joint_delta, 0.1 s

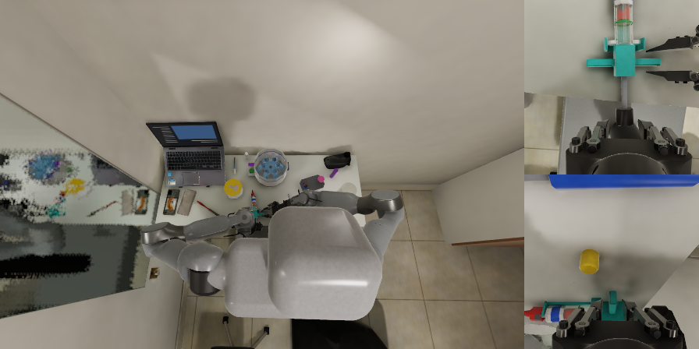R joints -6 49 -81 92 -142 -1 19, 279 67 17, -10 76 -64, -99 -13 0, 29. L joints 36 -39 48 -121 -122 12 -71, 187 100 27, 1 -13 -99, 12 -98 13, 43. Camera 29 41 1296, 36 2 -93, 2 -100 -2

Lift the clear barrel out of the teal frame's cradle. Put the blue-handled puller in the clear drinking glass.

R517476501528503508509501 L482504488463496484457501
